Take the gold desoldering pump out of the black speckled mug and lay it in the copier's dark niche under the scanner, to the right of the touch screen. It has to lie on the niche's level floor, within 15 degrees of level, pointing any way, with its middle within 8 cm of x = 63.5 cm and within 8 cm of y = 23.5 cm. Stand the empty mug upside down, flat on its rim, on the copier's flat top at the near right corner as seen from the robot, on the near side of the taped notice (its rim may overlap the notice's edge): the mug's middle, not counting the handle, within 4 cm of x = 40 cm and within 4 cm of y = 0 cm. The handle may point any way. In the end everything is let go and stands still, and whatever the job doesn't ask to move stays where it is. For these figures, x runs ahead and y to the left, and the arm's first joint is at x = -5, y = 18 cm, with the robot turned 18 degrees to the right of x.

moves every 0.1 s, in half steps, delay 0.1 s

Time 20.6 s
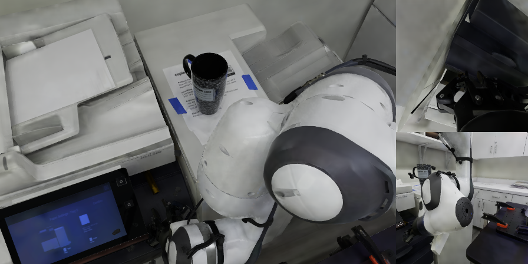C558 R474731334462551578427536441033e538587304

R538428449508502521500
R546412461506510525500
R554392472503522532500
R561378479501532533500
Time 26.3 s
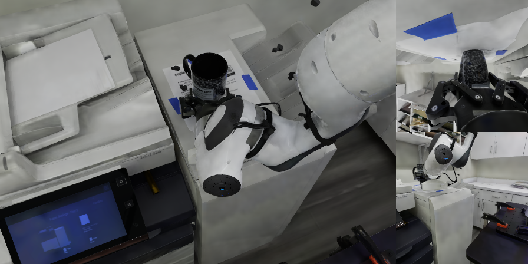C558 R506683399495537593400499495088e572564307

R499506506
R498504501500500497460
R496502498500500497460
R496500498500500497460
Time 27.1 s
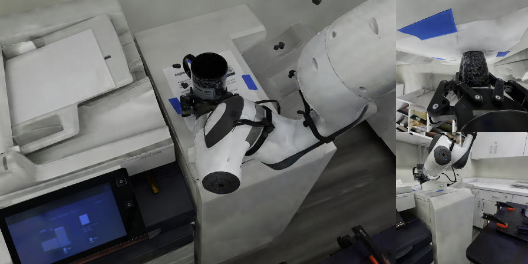C558 R505684400495538593400500495082e573565309

hold
hold
hold
R503488498
R504476495
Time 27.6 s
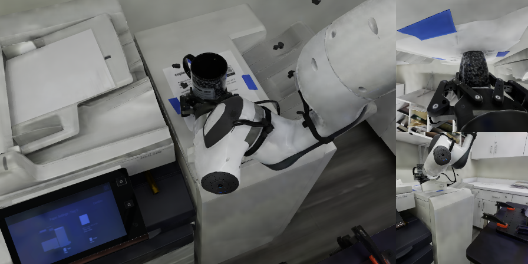C558 R505684400496538593400500495082e573565309

R520450484504502499490
R538422471510504498490
R559408459518502490490
R577396449525500483490
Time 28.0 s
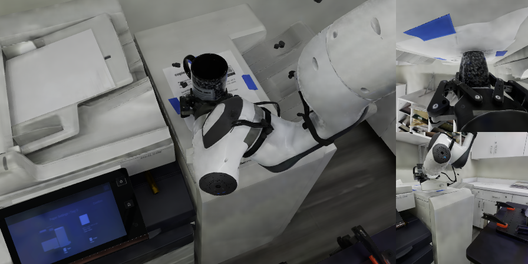C558 R506682398497538592400500497082e573563307

R585398443530500479490
R591410439531500474490
R596422435531500471490
R592430436530500469490
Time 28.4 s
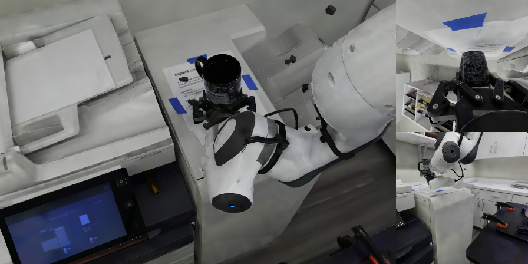C558 R516675391501529596401511498082e575557299

R591434434529500468490
R588436434529500468490
R585438433529500468490
R585438433530500467490
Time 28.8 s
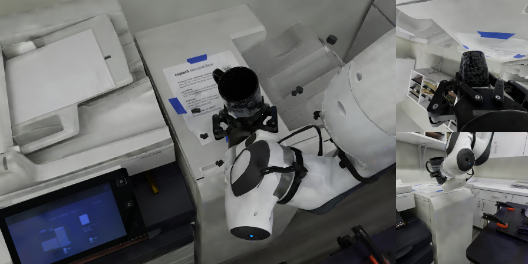C558 R528672382506519598404527501082e574554294

R585438433530502467490
R578440441530502469490
R563442451531502464490
R552444459533504460490
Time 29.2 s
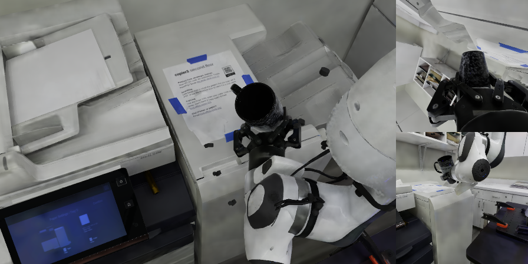C558 R541669372511505599411545507082e573554292

R532454473524506422490
R517466486514510388490
R505474497506516365490
R502474503503520354490
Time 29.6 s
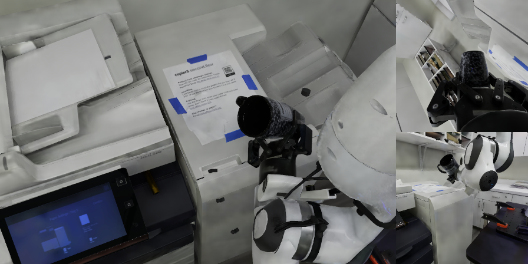C558 R545667368513494599436576513082e569556295

R499474508501524348490
R499474508500526346490
R499474508499530347490
R499472508499534347490
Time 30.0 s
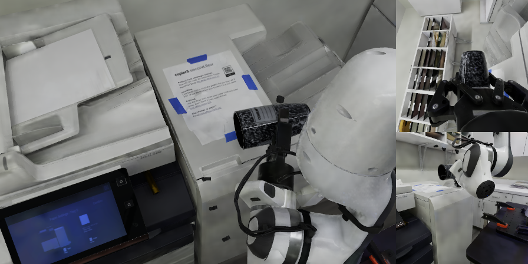C558 R545667367516486598512599512082e564561299

R499472508498538350490
R497472507498540350490
R497472507496544351490e444528490
R497472507495546353490e444528486
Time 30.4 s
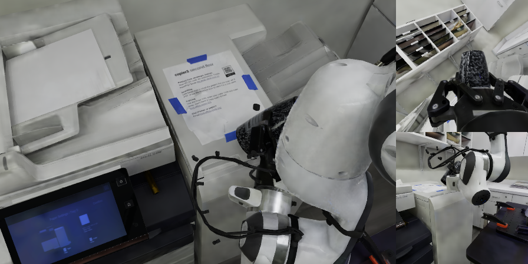C558 R546667367519477595586550495082e556567301

R496480508502538387490
R495490506508530421490
R497500507514518456490
R499504508515510480490
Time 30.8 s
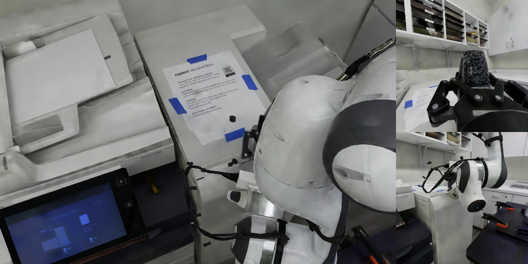C558 R545669367521470593598504480082e550572302

R499498508514504493490
R499492508513502498490
R499486508513500501490
R499492508509498503490
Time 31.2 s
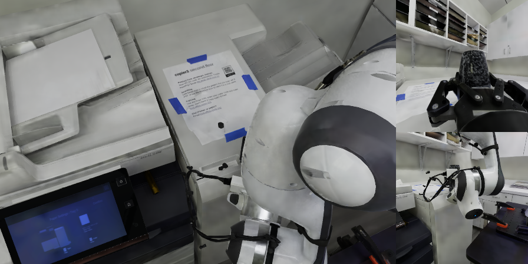C558 R545672367522466592597498476082e546579305

R499498508509498503490
R500504507507498503490
R500506507505498504490
R501506509503498505490
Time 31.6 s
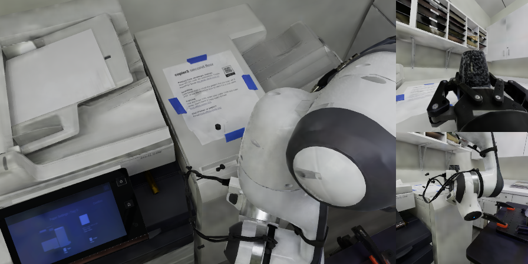C558 R545672367522464591597497476082e545581306

R502506510503498505490
R502506510502496506490
R502506510502496506490
R502506510502496506490
R502506510502496506490
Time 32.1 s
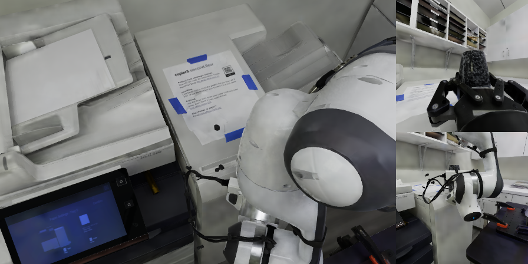C558 R545672367522463590597497475082e544581306

R501506509502496506490
R501506509502498506490
R500506507
R501506504
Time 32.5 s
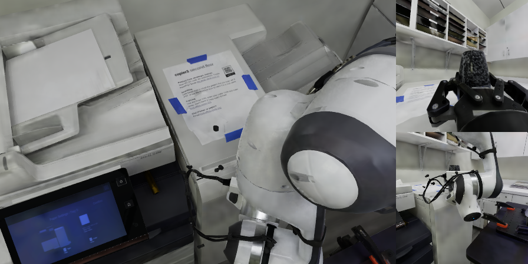C558 R545672368522462590597499476082e544582306

R500506503
R498504501
R497504500
R497504500
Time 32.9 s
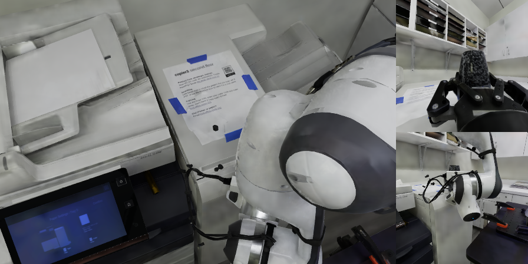C558 R545672368522462590597500476082e543582306

R497504500497498500514
R497504500497498500506
R497504500497498500506
hold
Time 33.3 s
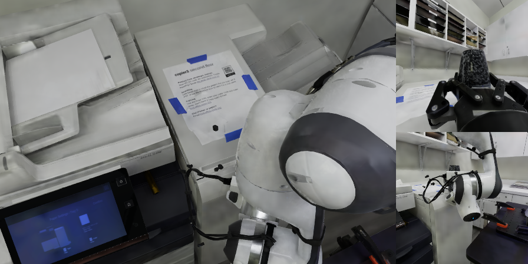C558 R546674368522463590597500476088e543582306

R497492500
R498488501
R498488501
R500488500
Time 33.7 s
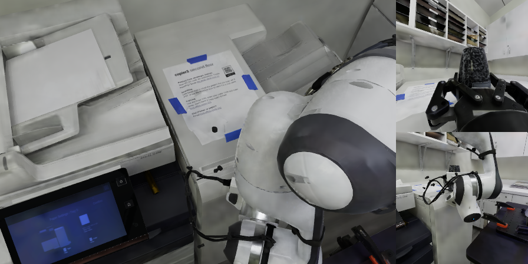C558 R545674368522464591597500477088e543583306

R500488500
R500488500
R502488499
R500482490
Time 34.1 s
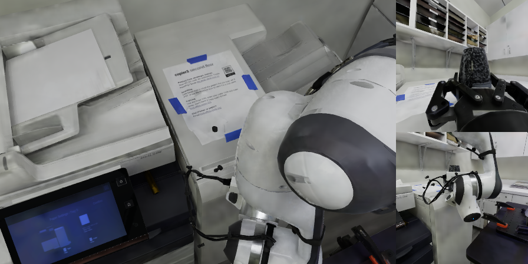C558 R545674369521463591597500477088e543582306

R497476482
R493454459
R487436436
R483420417
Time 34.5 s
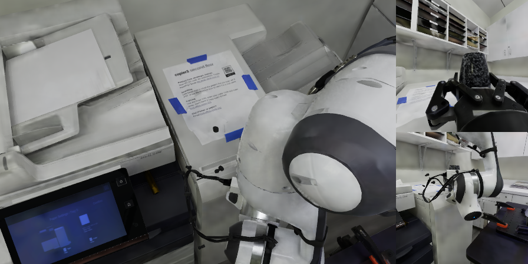C558 R544669366520462590598500478088e544578303

R481412403
R489432428
R498456455
R506478481
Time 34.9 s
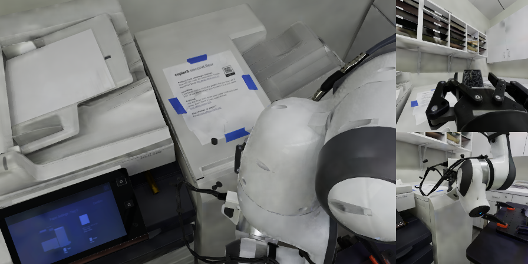C558 R540660355519462591598500479088e545571296

R513494494499506498500
R512502496497508500500
R508504497497506500500
R503504498
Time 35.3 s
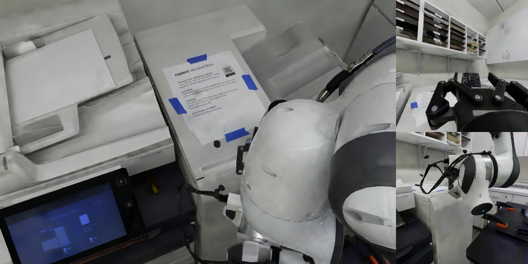C558 R542658354520462590598500478088e546569294

hold
hold
hold
hold
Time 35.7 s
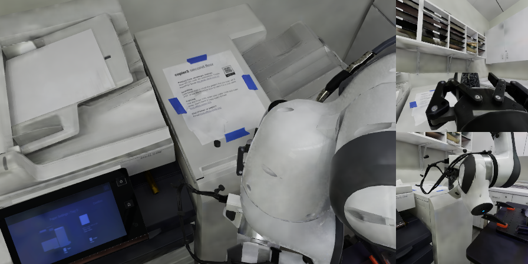C558 R542658353521463590597499477088e546569294

hold
hold
hold
hold
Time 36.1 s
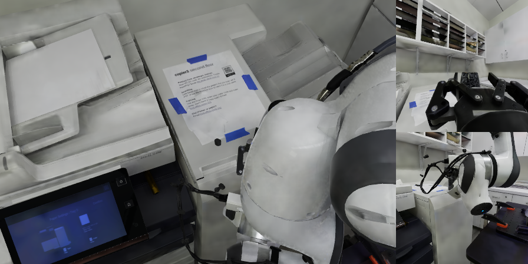C558 R542659354521463590597500477088e546569295

hold
hold
hold
hold
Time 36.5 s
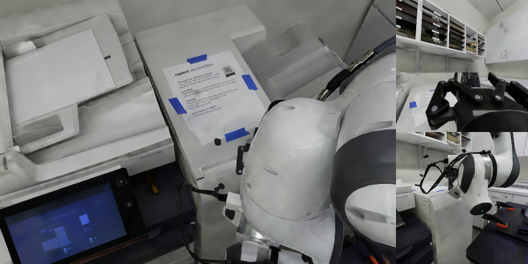C558 R542659354522463590597500477088e546569295

hold
hold
hold
hold
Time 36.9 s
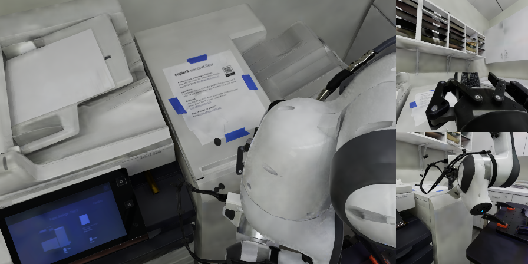C558 R542659354522463590597500477088e546569295

done
